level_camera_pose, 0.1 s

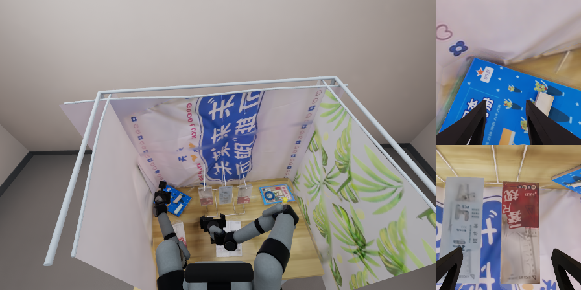R -61 1116 482, -8 57 82, -100 0 -10, 89. L -370 1210 685, 13 64 76, 99 0 -17, 38. Camera 1316, -2 74 68, 100 3 0
R485779370492557582400500490089 L408802421513564576599500483038

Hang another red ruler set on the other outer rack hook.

R486780369491559580401500489090 L408803421513564576599500483039
